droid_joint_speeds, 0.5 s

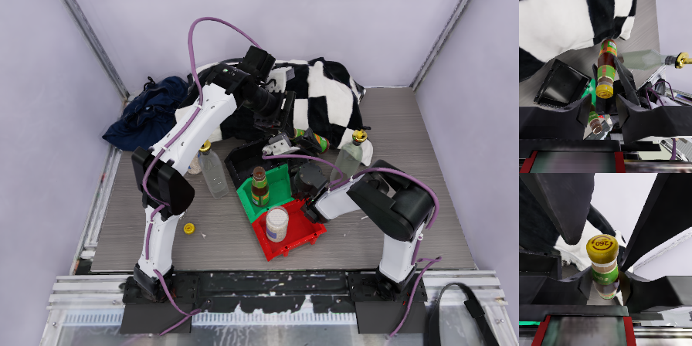R joints 45 109 39 81 41 -48, 398 -89 173, 99 7 13, -3 -77 64, 48. L joints -34 124 132 -64 22 -15, 371 -36 227, 20 -60 -78, -48 -75 45, 52. Camera -114 15 854, 49 2 -87, -1 -100 -3

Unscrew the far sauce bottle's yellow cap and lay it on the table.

[0.00, 0.00, 0.00, 0.00, 0.00, 0.00, 0.68, -0.01, 0.01, -0.01, 0.02, 0.00, 0.02, 0.52]
